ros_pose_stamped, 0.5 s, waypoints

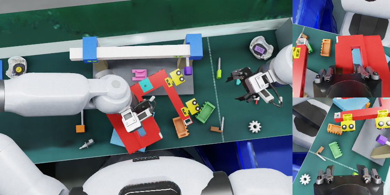R 294 -296 214, 2 29 -96, 91 39 13, 59. L 241 -13 156, -14 -27 -95, -34 92 -21, 44. Camera 120 -3 1273, 17 -2 -99, -11 -99 0
right_pose: {position: {x: 0.2936, y: -0.2963, z: 0.2138}, orientation: {x: -0.536, y: -0.832, z: -0.128, w: 0.073}}
right_gripper: {position: 0.0585}
left_pose: {position: {x: 0.2412, y: -0.0134, z: 0.1558}, orientation: {x: 0.165, y: -0.974, z: 0.123, w: 0.091}}
left_gripper: {position: 0.0438}

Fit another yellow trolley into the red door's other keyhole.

right_pose: {position: {x: 0.3094, y: -0.3045, z: 0.1981}, orientation: {x: -0.488, y: -0.864, z: -0.109, w: 0.063}}
right_gripper: {position: 0.0597}
left_pose: {position: {x: 0.2410, y: -0.0309, z: 0.1667}, orientation: {x: 0.075, y: -0.985, z: 0.149, w: 0.050}}
left_gripper: {position: 0.0000}
